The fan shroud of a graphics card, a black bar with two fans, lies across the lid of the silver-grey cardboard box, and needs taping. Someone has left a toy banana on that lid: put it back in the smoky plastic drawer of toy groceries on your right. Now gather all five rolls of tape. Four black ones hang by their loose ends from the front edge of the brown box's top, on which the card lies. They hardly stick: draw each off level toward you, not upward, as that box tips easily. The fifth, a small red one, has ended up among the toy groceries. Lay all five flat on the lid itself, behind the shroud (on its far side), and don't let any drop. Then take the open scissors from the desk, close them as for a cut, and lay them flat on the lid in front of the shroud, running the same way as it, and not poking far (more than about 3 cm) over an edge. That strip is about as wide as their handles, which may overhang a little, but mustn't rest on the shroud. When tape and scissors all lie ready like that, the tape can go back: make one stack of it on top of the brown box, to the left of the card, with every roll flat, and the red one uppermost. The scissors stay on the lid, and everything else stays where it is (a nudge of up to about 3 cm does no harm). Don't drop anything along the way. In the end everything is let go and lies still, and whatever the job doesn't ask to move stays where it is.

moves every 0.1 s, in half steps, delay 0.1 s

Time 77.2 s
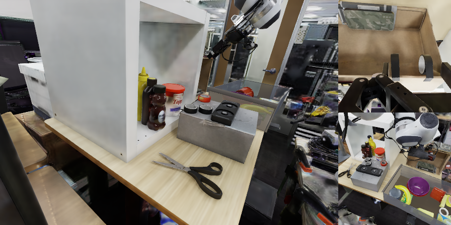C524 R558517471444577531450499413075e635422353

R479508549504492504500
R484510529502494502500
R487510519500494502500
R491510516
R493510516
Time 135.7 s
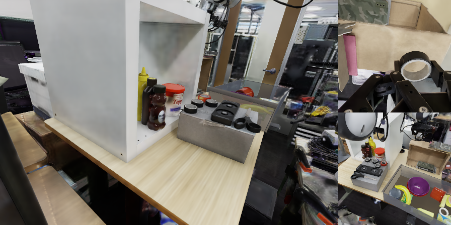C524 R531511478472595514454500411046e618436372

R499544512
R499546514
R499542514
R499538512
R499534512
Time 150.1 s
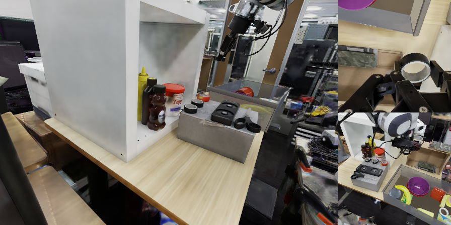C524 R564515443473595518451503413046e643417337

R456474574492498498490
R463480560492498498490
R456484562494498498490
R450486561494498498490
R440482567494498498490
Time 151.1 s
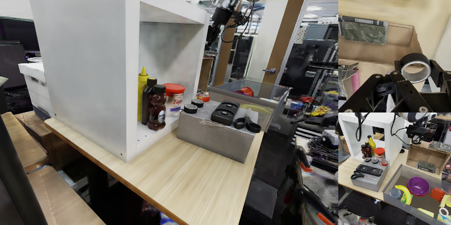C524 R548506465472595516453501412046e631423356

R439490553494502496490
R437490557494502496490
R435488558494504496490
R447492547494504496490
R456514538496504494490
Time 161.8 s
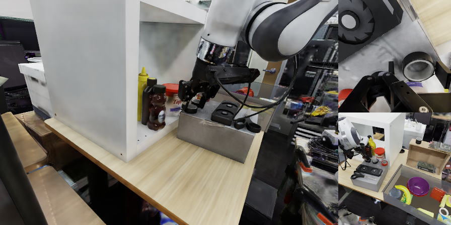C524 R529552374489595528410503456062e628420337

R492506500
R496504500
hold
hold
hold
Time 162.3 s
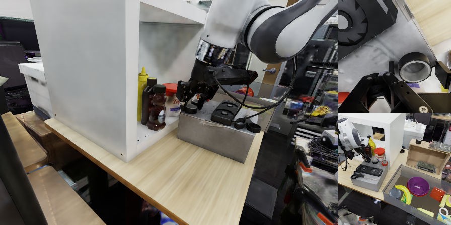C524 R527553374487596526410500456062e627420339

hold
hold
hold
hold
hold
hold
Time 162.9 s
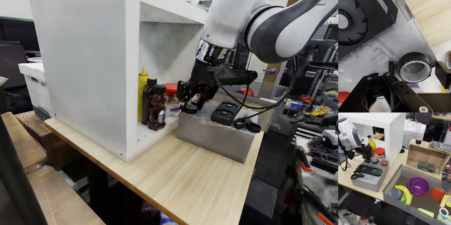C524 R527553374487596526411500455062e627420339

R502496500502500498460
R502498500502502498460
R504498502502502498460
R504498502502502498460
R504498502502502498460
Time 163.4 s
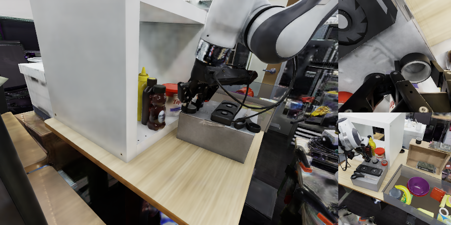C524 R527553374486596526411500455046e627420339

R504498502502502498460
R504498502500502498460
R504498500
hold
hold
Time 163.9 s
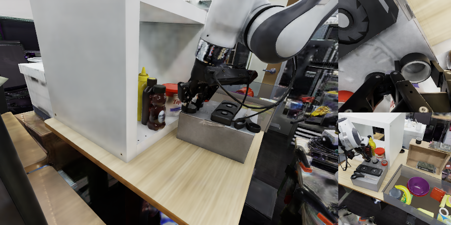C524 R527553374487596527411501455046e627420339

hold
R512454493
R525406485
R545382517502490500490
R565376548506480502490
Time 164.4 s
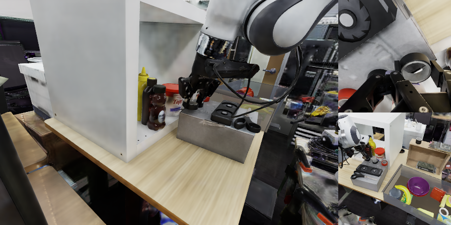C524 R528547373488596524410499456046e630419334

R576406574508476502490
R579440589506476500490
R573466588504476498490
R554488565500480498490
R547492561498480498490
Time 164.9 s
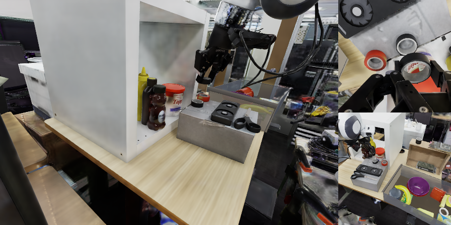C524 R538530387484595526416500446046e642417320

R545490563498478500490
R548486571500476500490
R543488560500480500490
R545486561500480500490
R545486563500478498490
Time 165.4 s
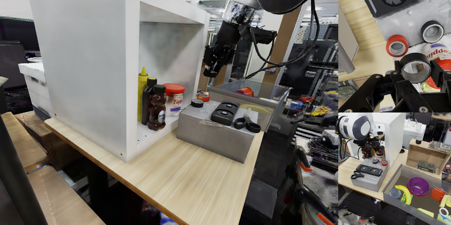C524 R545526399481595524422500437046e645417321

R548482571498476498490
R539484560498480498490
R536482564498480500490
R536480568498480500490
R540480576498478500490
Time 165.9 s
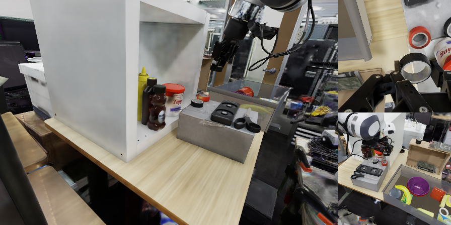C524 R553522411479595522429501429046e647417322

R532484566498480500490
R532486572498480500490
R532486576498478500490
R533486588498476500490
R528492578498482498490
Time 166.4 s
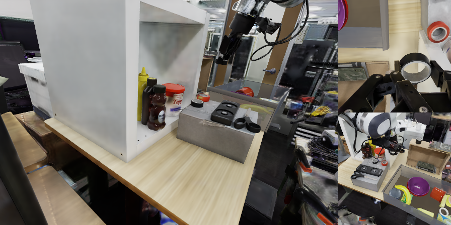C524 R560516422476595519438501422046e649417325

R517492585498482498490
R507490591498482498490
R502486602498482498490
R503494590498486498490
R489494594498488500490
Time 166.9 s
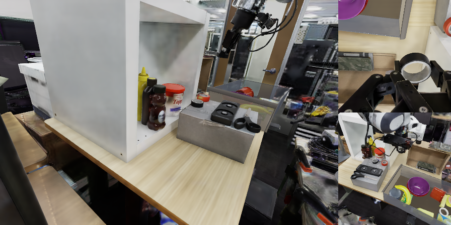C524 R564511435475595517446501416046e647417331

R477494595498488500490
R464490602498488500490
R469496588498490498490
R461498590496492498490
R453498589496494498490
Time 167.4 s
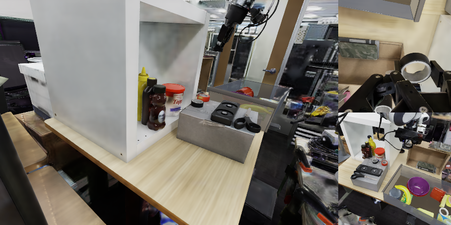C524 R560506447474595516450501413046e641418340

R443496595
R451500583
R445502585
R441504585
R433500588
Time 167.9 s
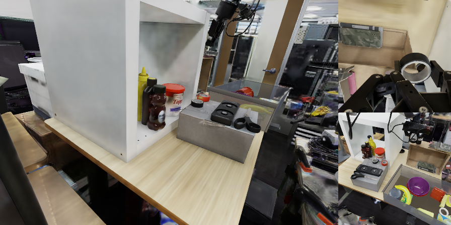C524 R551501458473595515452500412046e634421350

R441506579
R439506583
R437506587
R437504591
R449510581
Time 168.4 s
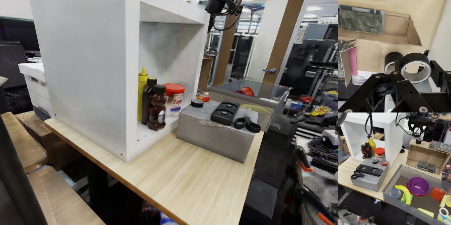C524 R540497467473595514453499412046e626427360

R458532574
R466550564
R473558559
R483554549
R492552542
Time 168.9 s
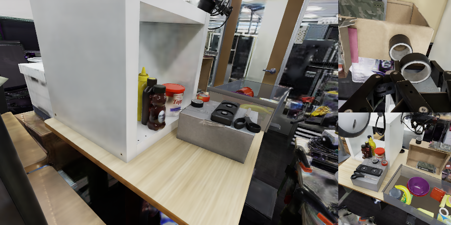C524 R532498474473595513453499412046e620433368

R498548534
R502546530
R504546528
R504546528
R504548528
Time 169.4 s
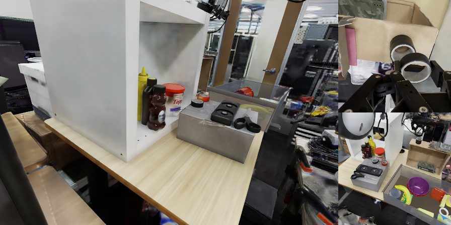C524 R531502476473596512453498412046e618435371

R504550528
R504546528
R504542528506502500490
R504536528506502500490
R505534526506502500490
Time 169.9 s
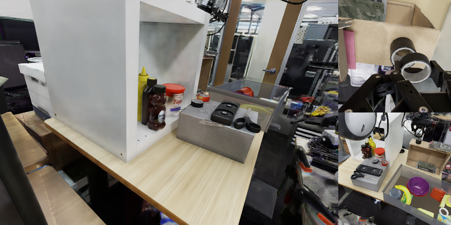C524 R531504476474596512453498412046e618436371

R505534526
R505534526
R505530522
R505522516
R503510510
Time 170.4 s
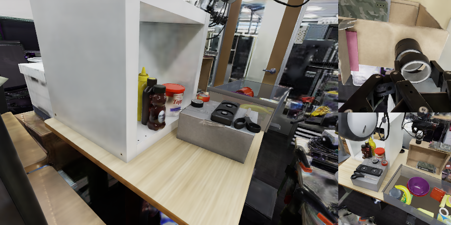C524 R531508478474596514453500412046e618437372

R502498504
R502494498
R500496498
R500496498
R500496498
R502496498
R502496498
R502496498
R502496498
R502496498
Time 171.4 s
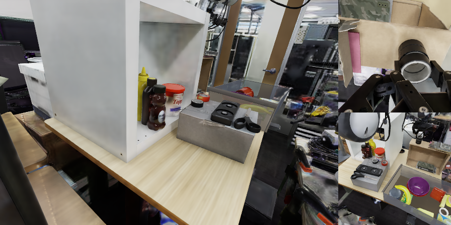C524 R531509479474595514452500412046e618437373

hold
hold
hold
hold
hold
R502502498498500498516
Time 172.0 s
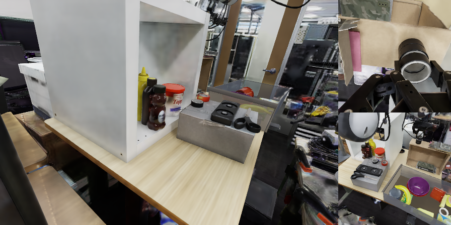C524 R531508479474595515452500412046e618437373

R502502498498500498516
R502502498498500498516
R500500498498500500510
hold
hold
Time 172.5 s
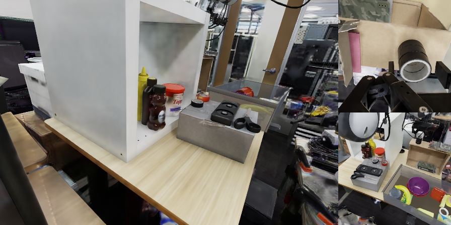C524 R532509479474596514453500412062e618437373

hold
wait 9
R508476494
R519450489
R548460459
R578478428
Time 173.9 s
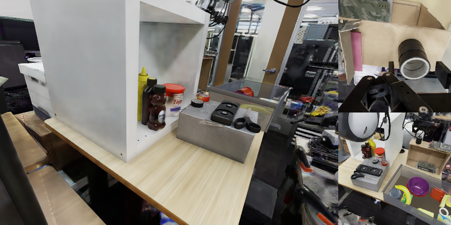C524 R533506479474596514452500412062e619436371

R602508402
R617528382
R621540377
R625544371506498502500
R616548364506498502500
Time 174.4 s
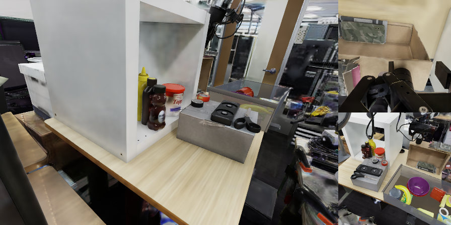C524 R548506465475596512451498413062e629426359

R608550358508496502500
R583552350508496504500
R561554345508496504500
R525556341508496504500
R497556342508496504500
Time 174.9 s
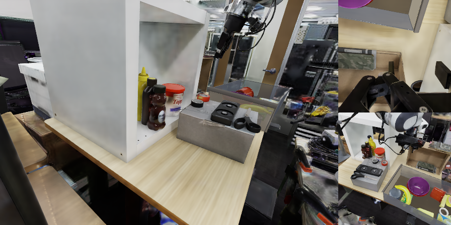C524 R562516443476596511452498413062e640418341

R471554348508498504500
R454552357508500504500
R446550365508502504500
R443550371508502504500
R443548375508502504500
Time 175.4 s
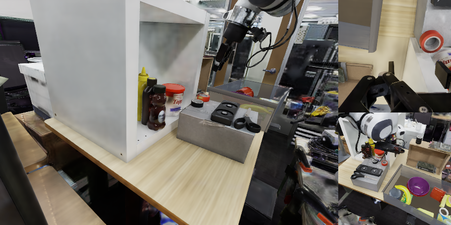C524 R554526416476596511453498412062e644417330

R443548377508502504500
R446546385508500504500
R450542393508500504500
R463536418508500502500
R469530438508500502500
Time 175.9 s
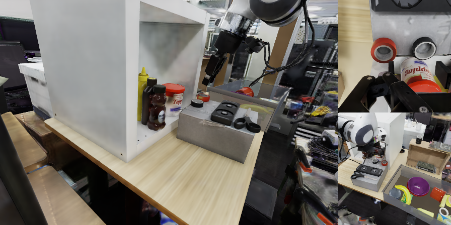C524 R542535393475596511452498412062e642417327

R484520469506500502500
R493512488506500502500
R500508500506498504500
R500504504506498504500
R502504504506498504500
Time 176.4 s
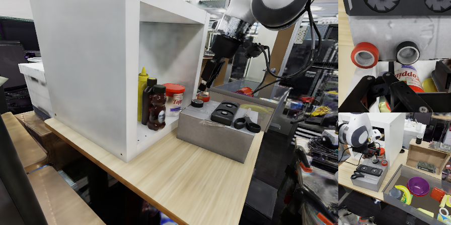C524 R539537386476596512452498412062e641417327

R502504502506498502500
R504504502506498502500
R502502500
hold
hold
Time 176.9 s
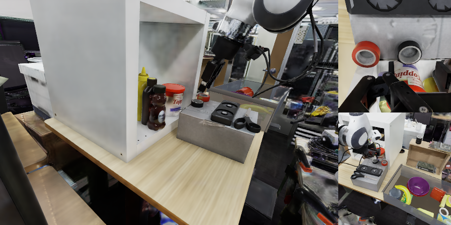C524 R539538387474596514452500412062e641417327

hold
hold
hold
hold
R496520504
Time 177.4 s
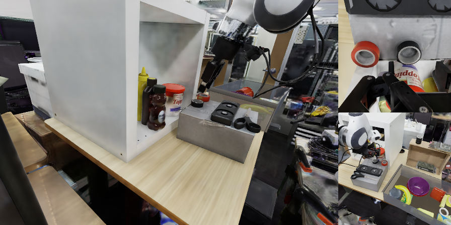C524 R539538387474595514453500412062e641417327

R492540506
R490550507
R486558507
R484554507
R483546509
